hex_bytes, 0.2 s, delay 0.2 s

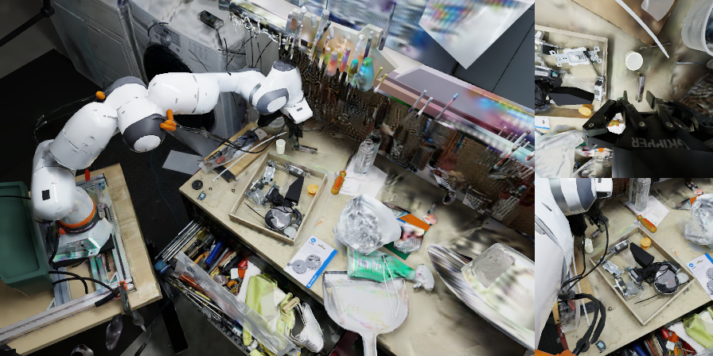R 109 1147 965, 18 98 -4, 31 -2 95, 46. Camera 1227, 0 82 57, 100 0 0

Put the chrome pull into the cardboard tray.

7C383C8097FE7FB7F47AA
